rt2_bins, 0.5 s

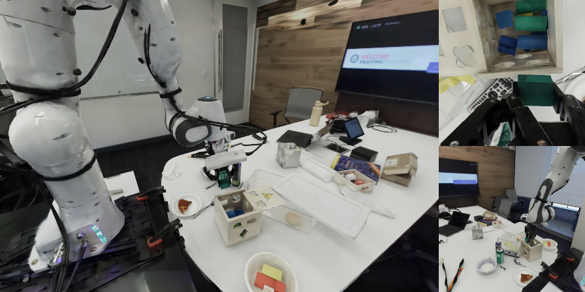R 441 -29 199, 17 -4 -98, -93 32 -17, 40. Camera 126 -511 649, 46 77 -44, 86 -52 0

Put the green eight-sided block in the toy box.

0 138 110 127 125 125 141 253
